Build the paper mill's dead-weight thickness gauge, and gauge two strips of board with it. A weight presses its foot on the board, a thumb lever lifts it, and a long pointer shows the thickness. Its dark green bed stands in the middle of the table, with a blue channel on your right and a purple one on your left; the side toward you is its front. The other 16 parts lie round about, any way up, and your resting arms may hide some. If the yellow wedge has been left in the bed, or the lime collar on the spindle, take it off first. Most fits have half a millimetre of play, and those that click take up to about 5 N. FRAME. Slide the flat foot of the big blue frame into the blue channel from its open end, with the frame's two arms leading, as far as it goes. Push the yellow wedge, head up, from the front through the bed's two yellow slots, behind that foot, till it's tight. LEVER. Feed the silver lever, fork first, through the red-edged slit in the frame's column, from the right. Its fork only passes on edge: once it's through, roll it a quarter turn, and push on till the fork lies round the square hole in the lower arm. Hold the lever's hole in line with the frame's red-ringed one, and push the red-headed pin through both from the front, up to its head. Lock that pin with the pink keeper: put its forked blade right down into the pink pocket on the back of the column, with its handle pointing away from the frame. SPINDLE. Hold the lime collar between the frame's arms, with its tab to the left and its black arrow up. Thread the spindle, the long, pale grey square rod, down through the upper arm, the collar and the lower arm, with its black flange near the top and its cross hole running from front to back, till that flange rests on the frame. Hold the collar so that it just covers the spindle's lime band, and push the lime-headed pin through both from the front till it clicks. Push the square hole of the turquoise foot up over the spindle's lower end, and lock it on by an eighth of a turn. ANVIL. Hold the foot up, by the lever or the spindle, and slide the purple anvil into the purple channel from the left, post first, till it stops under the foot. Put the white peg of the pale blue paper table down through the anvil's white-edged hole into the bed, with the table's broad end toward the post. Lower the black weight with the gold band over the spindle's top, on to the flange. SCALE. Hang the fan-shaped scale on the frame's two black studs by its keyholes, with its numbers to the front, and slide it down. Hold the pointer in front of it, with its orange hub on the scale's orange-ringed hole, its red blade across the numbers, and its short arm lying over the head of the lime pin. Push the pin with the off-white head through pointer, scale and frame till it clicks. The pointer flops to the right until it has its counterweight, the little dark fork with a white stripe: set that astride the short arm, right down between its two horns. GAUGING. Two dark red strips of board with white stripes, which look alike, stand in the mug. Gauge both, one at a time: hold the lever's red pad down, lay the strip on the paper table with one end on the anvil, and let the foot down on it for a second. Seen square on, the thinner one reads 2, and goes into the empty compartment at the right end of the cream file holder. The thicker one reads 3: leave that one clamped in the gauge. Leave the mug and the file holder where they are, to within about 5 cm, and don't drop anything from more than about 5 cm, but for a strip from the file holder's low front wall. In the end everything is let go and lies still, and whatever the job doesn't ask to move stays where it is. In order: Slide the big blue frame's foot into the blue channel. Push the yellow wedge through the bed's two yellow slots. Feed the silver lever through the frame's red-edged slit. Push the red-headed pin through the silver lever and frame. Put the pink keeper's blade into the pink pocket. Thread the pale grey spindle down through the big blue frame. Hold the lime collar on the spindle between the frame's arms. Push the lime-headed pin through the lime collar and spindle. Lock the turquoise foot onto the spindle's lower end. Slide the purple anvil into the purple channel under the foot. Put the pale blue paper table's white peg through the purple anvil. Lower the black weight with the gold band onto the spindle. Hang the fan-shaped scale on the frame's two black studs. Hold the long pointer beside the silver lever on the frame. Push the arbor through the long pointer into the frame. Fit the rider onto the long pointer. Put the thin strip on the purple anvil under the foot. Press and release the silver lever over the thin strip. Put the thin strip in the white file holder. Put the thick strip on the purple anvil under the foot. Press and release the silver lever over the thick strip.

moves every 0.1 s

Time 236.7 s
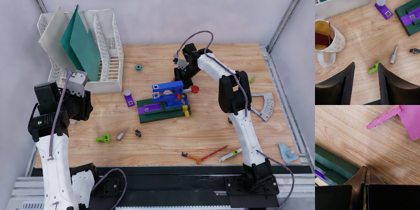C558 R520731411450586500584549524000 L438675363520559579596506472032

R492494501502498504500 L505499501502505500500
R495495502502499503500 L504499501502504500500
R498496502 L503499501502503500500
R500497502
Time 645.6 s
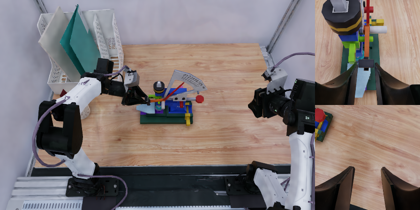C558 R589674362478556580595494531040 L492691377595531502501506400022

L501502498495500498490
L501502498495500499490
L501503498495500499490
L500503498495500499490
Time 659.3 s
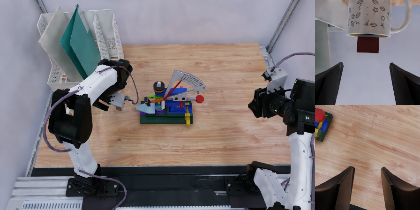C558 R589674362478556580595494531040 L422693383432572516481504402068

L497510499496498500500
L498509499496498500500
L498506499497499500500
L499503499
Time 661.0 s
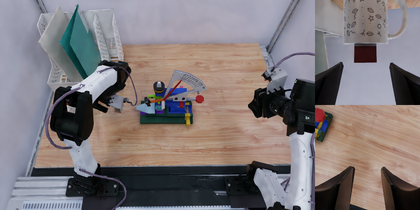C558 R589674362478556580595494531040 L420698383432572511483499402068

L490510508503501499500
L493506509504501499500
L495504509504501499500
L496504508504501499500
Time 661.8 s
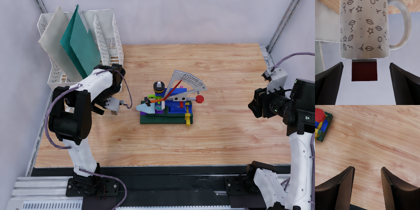C558 R589674362478556580595494531040 L415702383432573510483498402068

L497500503503500500500
L498499503503500500500
L500497504504500500500
L501497505504500500500
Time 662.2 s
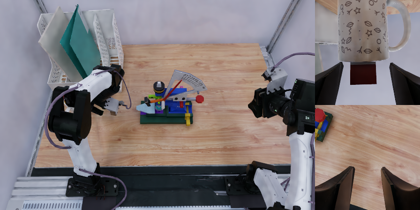C558 R589674362478556580595494531040 L415703383432573510483497401068

L500496504504500500500
L500496504504500500500
L500497504503500500500
L500497503
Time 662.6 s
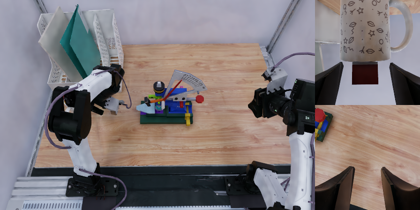C558 R589674362478556580595494531040 L415703384432573511483499401068

L500497502
L500497501
L500497501
L500497500
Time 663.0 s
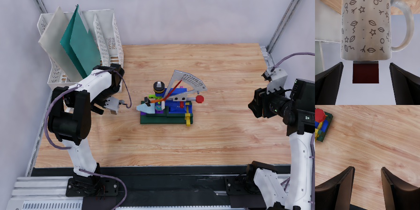C558 R589674362478556580595494531040 L415703384432573512483500401068

L500498500
hold
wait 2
L500499500501500500460
L500499500501500500460
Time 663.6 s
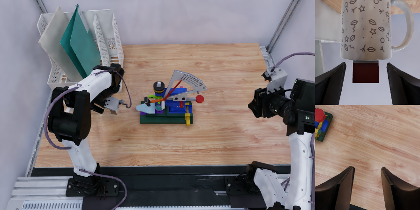C558 R589674362478556580595494531040 L415703384432573512483500401047

L500499500500500500460
L500500500500500500466
L500501500500500500466
L500501500500500500466
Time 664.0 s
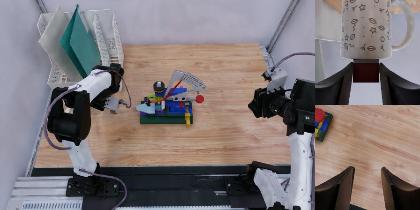C558 R589674362478556580595494531040 L415702384432573512483501401036

hold
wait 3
R498498507497502502460 L499493497498500500490
R496496515494504504460 L498485493496500501490
R488495526488505507472 L498469492495500501490
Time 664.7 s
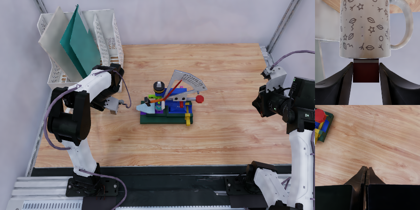C558 R587674364477559578595497530000 L414701383432572511483499401036

R482494534483506509500 L498455492495500501490
R475496536478507510500 L499444494497500501490
R472500534474509510500 L498441492496500501490
R469504528471510509500 L498444491496500501490
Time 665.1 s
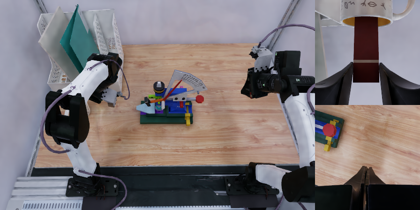C558 R579674377472572563595512528000 L415686384432572512483501401036

R468506523469510507500 L498446492496500501490
R467508517468511504500 L499455493497499500490
R467511513467511502500 L499463494498499499490
R466515507467511498500 L499475492499497497490
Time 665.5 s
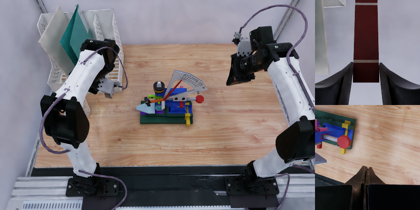C558 R567676386472586542596523517000 L415671384433572514483504402036

R467517502467510496500 L499485491500496495490
R468519497469510492500 L499492490502494493490
R469521494470510490500 L499495489504492490490
R472522490474509489500 L500497489505491488490
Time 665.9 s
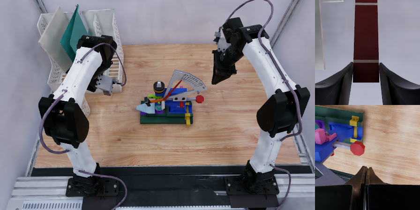C558 R555682390478596520598521506000 L414668383434574513487506401036

R474523488477508488500 L501496488507491487490
R480522484482506489500 L503497486509490485490
R484519483487504490500 L505499485510488483490
R491516483492503493500 L507500482514484477490
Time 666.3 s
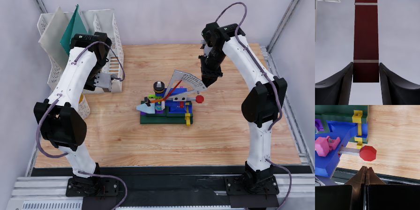C558 R546689389486599506599514500000 L414667380441579515496516401036

R495513486495502494500 L509501480518480471490
R500516488496501495500 L512502478523476465490
R502515492498501496500 L516501479527474462490
R502514492499500497500 L521503483528474460490
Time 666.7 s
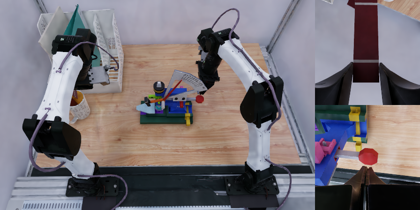C558 R546694386489599501599511498000 L415665372458588522524534409036

R503510492499500497500 L525507488527475459490
R502503493 L529510494525477459490
R502497494 L531511499525478459490
R502494494 L534509503525481459490
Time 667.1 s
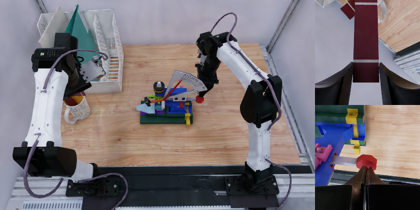C558 R546698386490599500599510498000 L419666366479591537556542428036

R502494493 L535506505526482459490
R502493492 L537503508526485459490
R502493492 L538501511526486459490
R502493492 L538501512525489460490
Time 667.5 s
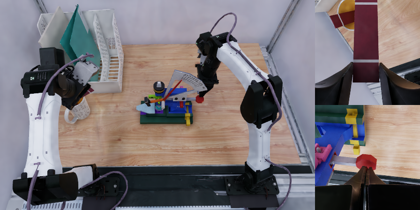C558 R546697386490600501600510499000 L426668362497583555579535450036

R502494494 L538500513525491461490
R502497495 L536500512523494464490
R502500496 L534499512522496466490
R502502497 L530500512519499471490
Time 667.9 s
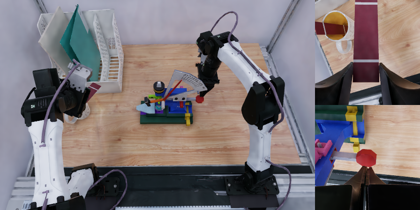C558 R546695385491600502600509499000 L433671361511570570592520466036

R501502497 L526503512517501476490
R500502498 L522506512512504482490
R500502499 L519508512509506487490
L517507515505512493490
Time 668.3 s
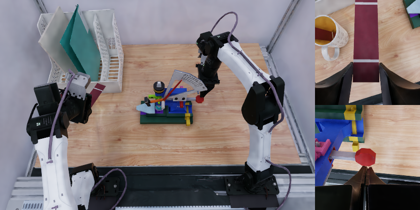C558 R546696384491600501600509498000 L438675360518562577594511469036

L516508517501517498490
L517512521498525502490
L519518525496532504490
L522521527496538504490
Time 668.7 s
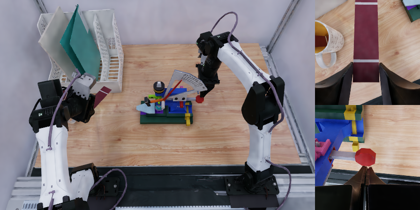C558 R546696384491600501600509498000 L439680362525567570590511458036

L525520527496542503490
L527517527499544500490
L528516526501544498490
L528515525503544494490
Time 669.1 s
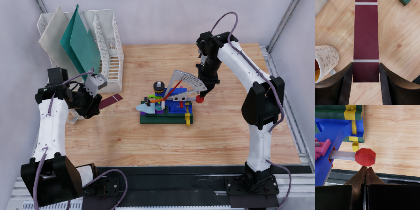C558 R546696384491600501600509498000 L443692368544576547567507426036

L529517525503544491490
L530518525504543487490
L531520525505542484490
L532519524506539481490
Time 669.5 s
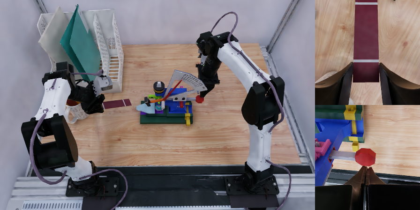C558 R546696384491600501600509498000 L446701375561575525536502407036

L531518524506536479490
L529516522506530478490
L528514520505525478490
L525509517504518480490
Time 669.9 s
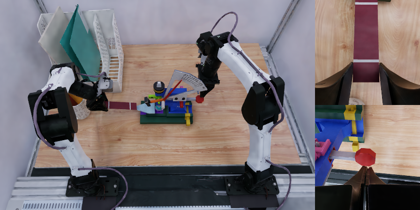C558 R546696384491600501600509498000 L449710381573568507509501400036

L523505516504512481490
L524503512503506485490
L526504509501502487490
L529505506500500489490
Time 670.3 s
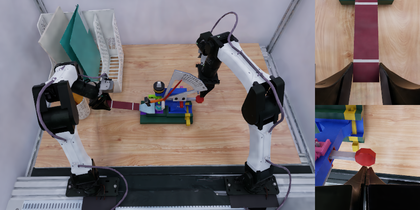C558 R546696384491600501600509498000 L452713383577564503500504400036

L530508505499500489490
L528509500497499489490
L525506498496499489490
L519504498496498490490
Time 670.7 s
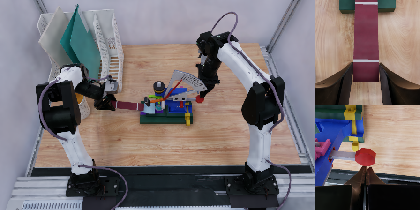C558 R546696384491600501600509498000 L456715384579562502499505400036

L516503499496498491490
L514502499496498492490
L513502499497499492490
L513502499497499492490
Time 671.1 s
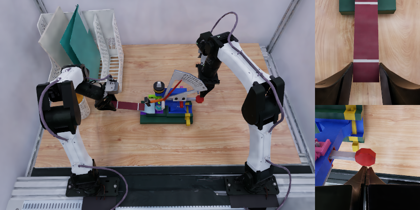C558 R546696384491600501600509498000 L457715384579561503499505400036

L512502499497499492490
L512501499497499493490
L510500499497499494490
L507499499498499495490
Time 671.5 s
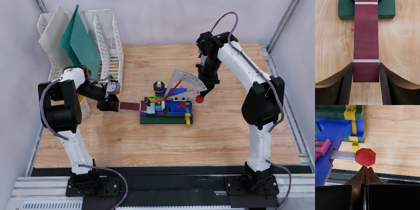C558 R546696384491600501600509498000 L459716383581558502500503400036

L503498500499499497490
L501498500
hold
hold
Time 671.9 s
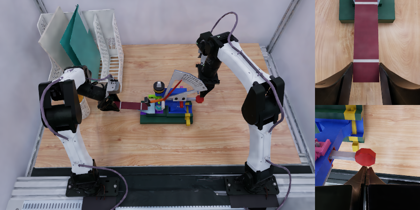C558 R546696384492600501600509498000 L460715384583556502500503400036

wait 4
R500505502
R500510504
R501513504
R501512505
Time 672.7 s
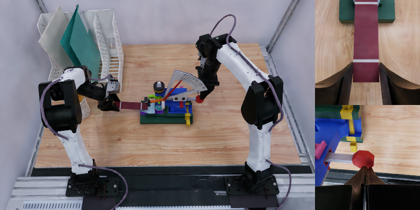C558 R547698383493600498600507498000 L460715384583556502500503400036

R500509507
R500507508503501501500
R500505509504501501500
R501506509503501500500
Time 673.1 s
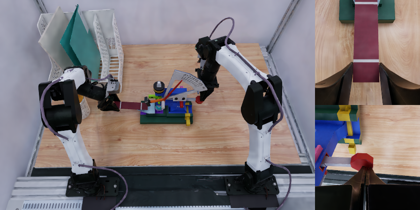C558 R547701383493600497600507498000 L460715384583556502500503400036

R501508509503501500500
R501510509503501500500
R501512509
R502514509
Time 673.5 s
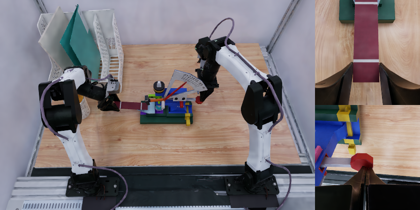C558 R547701383493600497600507498000 L460715384583556502500503400036

R502514508502500499500
R502515508
R502513508
R502513508
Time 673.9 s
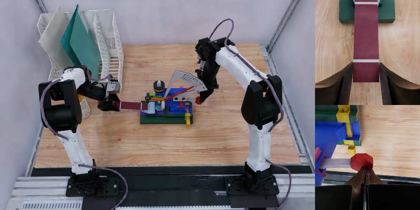C558 R547702383493600497600507498000 L460715384583556502500503400036

R502513508
R502512508
R503512508
R503512508
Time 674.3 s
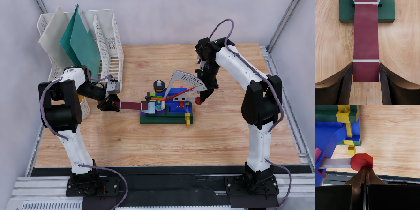C558 R547702383493600497600507498000 L460715383583556502500503400036

R502512508
R502512508
R502512508
R503512508
R503512508
R503512508
R503512508
R503512508
R503513508
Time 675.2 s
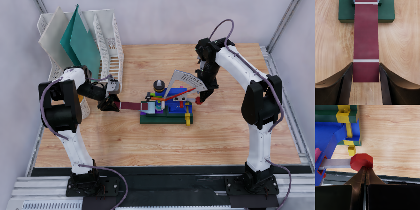C558 R547702383493600497600507498000 L460715383583556502500502400036

R503513508
R503513508
R503512509
R503512508
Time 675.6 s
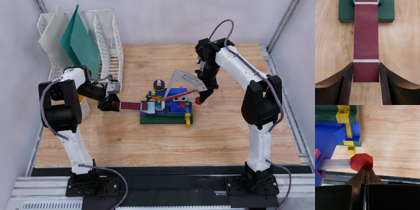C558 R547703383493600497600507498000 L460715383583556502500502400036

R503511509
R503511508
R503511508
R503511508
R503512508
R503511508
R503511508
R503511508
R503511508
R503511508 L505501502500500498490
R503511508 L510502503501499496490
R503511508 L513504503501499495490
R503511508 L516505503501499494490
R503511509 L518503505502499494490
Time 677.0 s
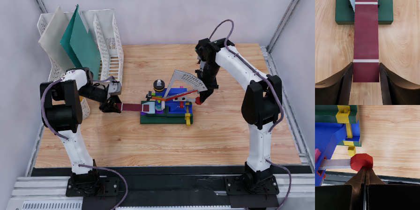C558 R547703383493600497600507498000 L462717382583555501500501400036

R503511508 L519501506502499494490
R503511508 L518501506502498495490
R503511508 L518500507502498495490
R503511508 L517499507502498496490
